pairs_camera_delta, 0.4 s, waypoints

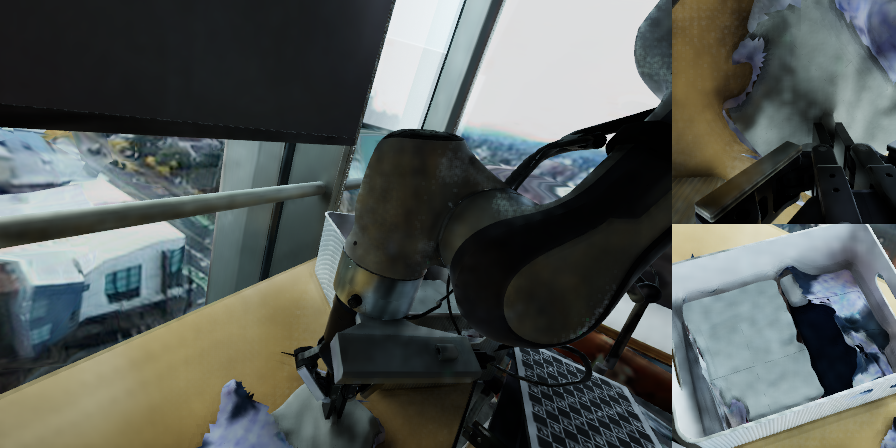R -4 230 413, -24 90 35, -94 -13 -31, 9. Camera 408, 25 -90 -35

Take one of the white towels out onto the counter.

position x=-1 y=+9 z=+3 rotation rx=+0.0 ry=-0.9 rz=+0.1 grip=+47
